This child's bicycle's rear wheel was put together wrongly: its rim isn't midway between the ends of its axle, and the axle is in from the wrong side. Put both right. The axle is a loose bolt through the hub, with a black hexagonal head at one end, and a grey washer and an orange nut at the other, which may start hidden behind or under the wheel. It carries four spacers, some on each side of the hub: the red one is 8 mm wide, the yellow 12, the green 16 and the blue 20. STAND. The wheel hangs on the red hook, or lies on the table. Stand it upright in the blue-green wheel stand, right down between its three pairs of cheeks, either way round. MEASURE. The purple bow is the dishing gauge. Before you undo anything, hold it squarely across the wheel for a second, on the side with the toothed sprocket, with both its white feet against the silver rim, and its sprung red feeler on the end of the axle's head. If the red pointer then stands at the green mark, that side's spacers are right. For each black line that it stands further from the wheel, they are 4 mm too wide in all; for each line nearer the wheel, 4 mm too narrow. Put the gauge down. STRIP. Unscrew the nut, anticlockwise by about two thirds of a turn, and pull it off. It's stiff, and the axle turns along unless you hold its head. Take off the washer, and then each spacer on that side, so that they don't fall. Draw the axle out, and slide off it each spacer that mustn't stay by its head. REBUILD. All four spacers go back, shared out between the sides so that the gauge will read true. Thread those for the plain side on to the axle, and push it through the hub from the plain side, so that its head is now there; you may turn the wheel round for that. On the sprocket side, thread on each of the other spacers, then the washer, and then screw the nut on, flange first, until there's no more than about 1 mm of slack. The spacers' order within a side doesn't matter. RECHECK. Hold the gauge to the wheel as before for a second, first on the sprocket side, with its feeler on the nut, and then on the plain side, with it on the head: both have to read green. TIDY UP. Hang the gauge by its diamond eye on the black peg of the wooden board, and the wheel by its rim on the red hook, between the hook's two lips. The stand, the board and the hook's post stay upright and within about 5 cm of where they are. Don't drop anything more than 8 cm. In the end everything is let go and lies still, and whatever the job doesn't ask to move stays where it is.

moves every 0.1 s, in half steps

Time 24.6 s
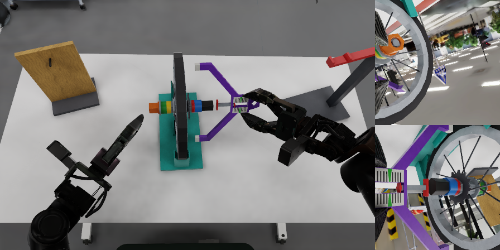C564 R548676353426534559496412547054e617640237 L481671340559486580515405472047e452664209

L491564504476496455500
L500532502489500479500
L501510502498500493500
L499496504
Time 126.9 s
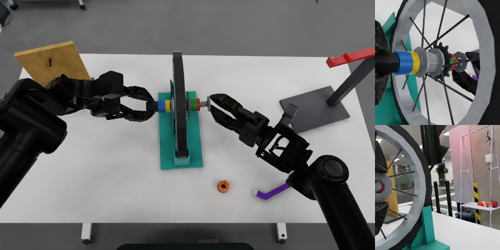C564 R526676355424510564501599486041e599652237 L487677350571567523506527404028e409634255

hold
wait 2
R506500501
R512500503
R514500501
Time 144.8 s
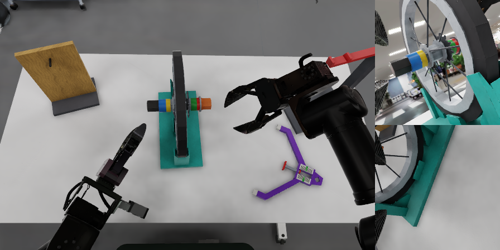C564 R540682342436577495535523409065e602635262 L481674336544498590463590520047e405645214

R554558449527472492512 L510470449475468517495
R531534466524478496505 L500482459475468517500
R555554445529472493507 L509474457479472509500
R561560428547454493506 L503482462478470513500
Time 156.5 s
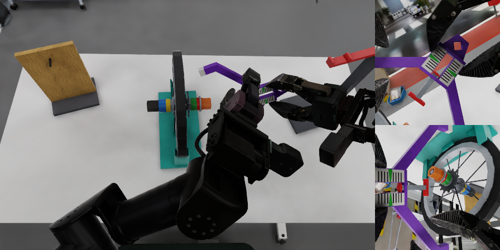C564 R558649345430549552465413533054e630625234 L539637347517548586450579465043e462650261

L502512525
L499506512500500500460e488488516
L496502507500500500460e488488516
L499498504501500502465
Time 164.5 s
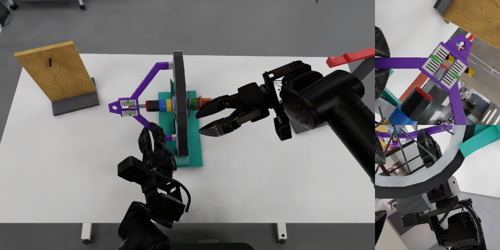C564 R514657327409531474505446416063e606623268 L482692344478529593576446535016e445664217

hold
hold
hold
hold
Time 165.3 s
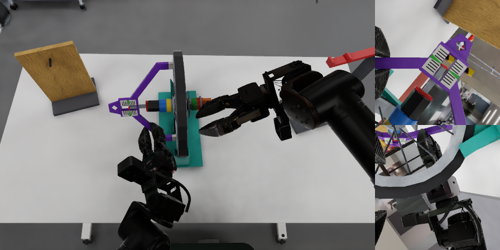C564 R514657327409531474505446416063e606623268 L482692344477529593576446535016e445664217

hold
L473500500501500502490
L449498500501500504490
L401496509502504535490
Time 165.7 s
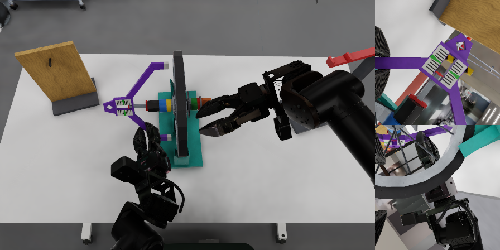C564 R514657327409531474505446416063e606623268 L479691344478528593577446534016e442663216

L373490522503506563490e399472516
L355488530505506573490
L362482534506508576490
L362484532506508578490
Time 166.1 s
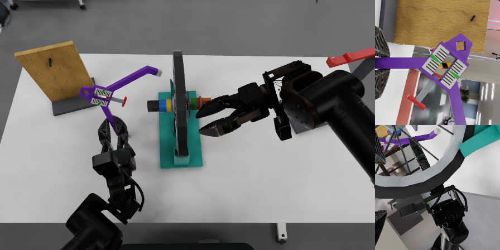C564 R514657327409531474505446416063e606623268 L452689349474511596596493526016e421656221

L362484534506508578490
L360484534504508575490
L360484532504508575490e445458515
L360484532506506578490e455462516
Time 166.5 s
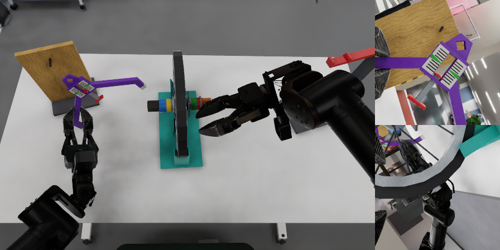C564 R514657327409531474505446416063e606623268 L427686356481495598588544519016e408647225

L357486531506504576490
L369484538506506567490
L381484541504506561490
L423490537502500533490
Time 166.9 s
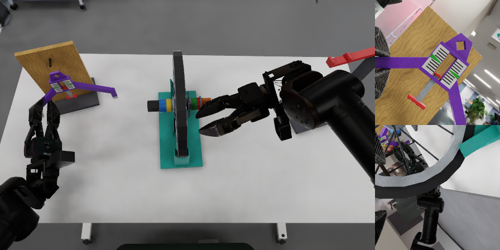C564 R514657327409531474505446416063e606623268 L405684362490486598562577517016e403642231

L457492531501496511490
L492496517
L493496504
L492496500
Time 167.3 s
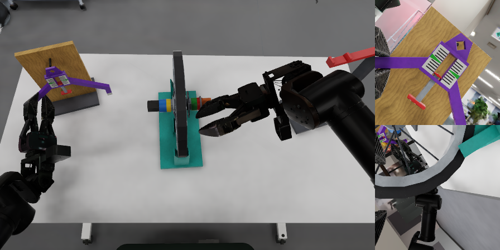C564 R514657327409531474505446416063e606623268 L402684365490485598560578518016e404642234

L494496501
L492496500
L492496500
L494494501
L496494501
L498496501
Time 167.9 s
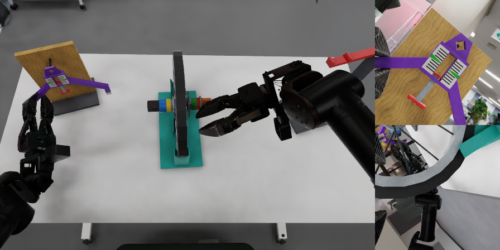C564 R514657327409531474505446416063e606623268 L402683365490485598560578518016e404642234

hold
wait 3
L497502503
L496502507
L500502510
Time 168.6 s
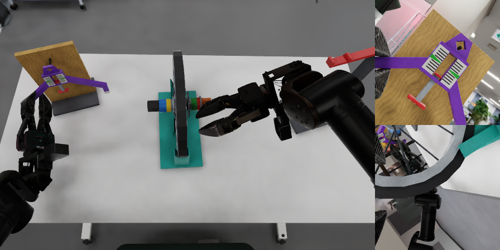C564 R514657327409531474505446416063e606623268 L401683366489485598559578519016e405642235

L503502513
L501504515
L501504515
L501504515
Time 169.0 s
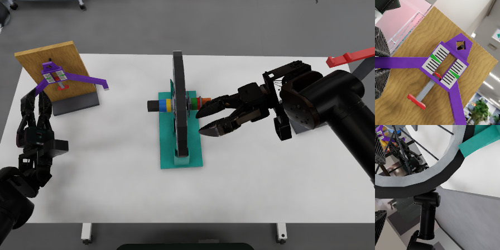C564 R514657327409531474505446416063e606623268 L400683369489485598559578519016e406643237

L501502515
L501502515
L499502514
L501504515
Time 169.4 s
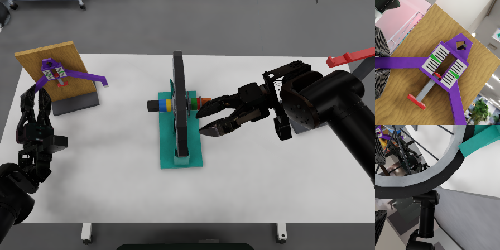C564 R514657327409531474505446416063e606623268 L399683372489485598559578519016e408643240

L502504509
L503506503
L504510501
L504508501
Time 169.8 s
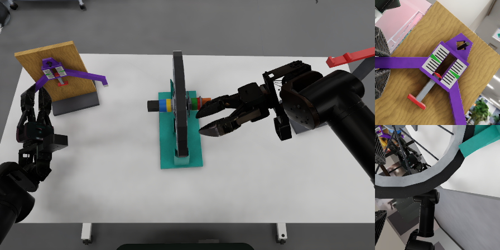C564 R514657327409531474505446416063e606623268 L399684373489485598559578519016e409644241

L506506501
L504504499
L504504499
L504502499
L504502499
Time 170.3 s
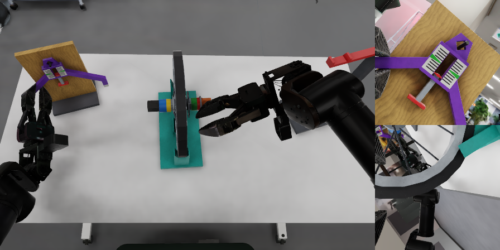C564 R514657327409531474505446416063e606623268 L399684373489484598559578519016e410644242

L504504499
L500504498
hold
hold
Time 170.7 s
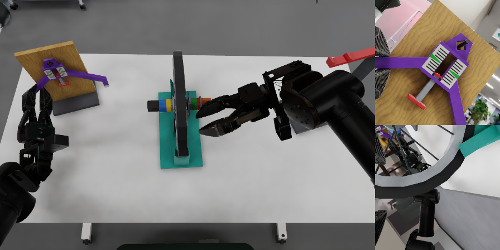C564 R514657327409531474505446416063e606623268 L399684373489485598560578519016e410644242

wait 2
R486506497
R471512493
R454516485
R448520479
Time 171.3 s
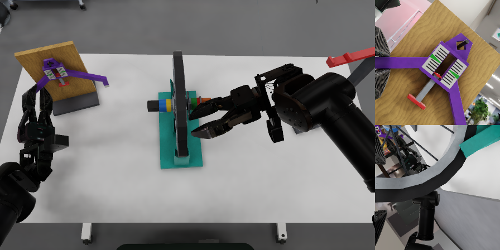C564 R508659326408532475504447416063e604625269 L399684373489485598560578519016e410644242

R457516481
R469512484
R483506492500500500460
R491502494500500500460
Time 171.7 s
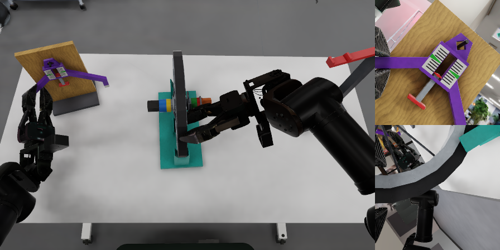C564 R503661324409532475505446416047e602627269 L399684373489485598560578519016e410644242

R497500497500500500460
R498500500500500500463
R500502502500502500466
R500502502500502500466
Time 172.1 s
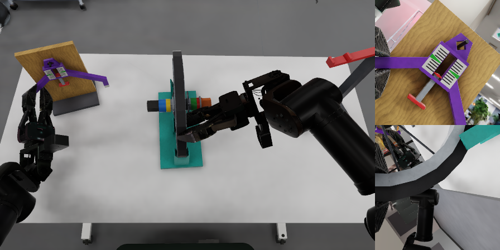C564 R503661323408531475505446416035e602627268 L399684373490485598560578519016e410644242

R500502500500500500466
hold
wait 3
R500478500 L500500500500498500527
R500454500 L500500500500498500527
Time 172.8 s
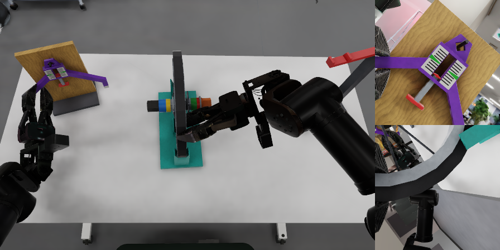C564 R503660323409532475504445416035e602626269 L400684373489485598560578519024e410644241

R500426500 L500500498500500500524
R501408506 L499502498500500500510
R502402507505500505490 L502508467
R503402503503500505490 L507512440
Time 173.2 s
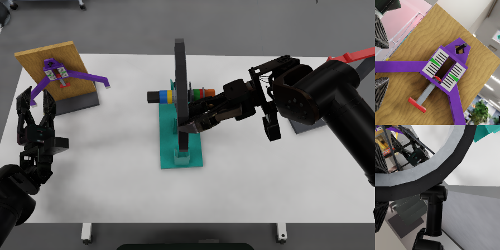C564 R504648323409532475503445417035e604622270 L399684371489484598560578520041e409644240

R550426504501502511490 L510516434
R599448508502506519490 L511512447
R602478513496520532490 L507506471
R572488509493528546490 L502504490
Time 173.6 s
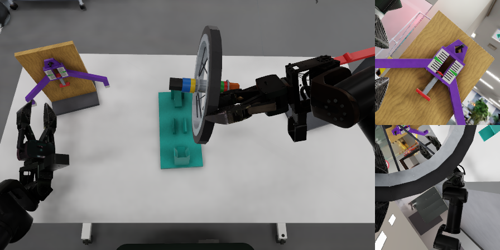C564 R519638326403517484504444417035e614623261 L401686361489485598560578519041e404642232

R553494501491528553490
R553496501491530553490
R555496503491530553490
R557496504491530553490
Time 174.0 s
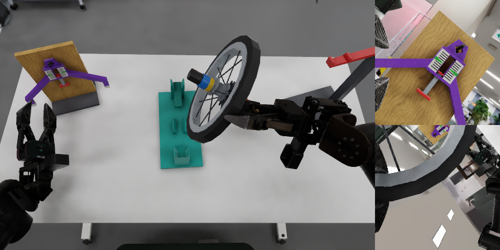C564 R530639327402481506507441419035e618635244 L401686360489485598560578519041e404642231

R555494503491530553490
R555494503491530553490
R557494502491530553490
R557494502491530553490e467546442
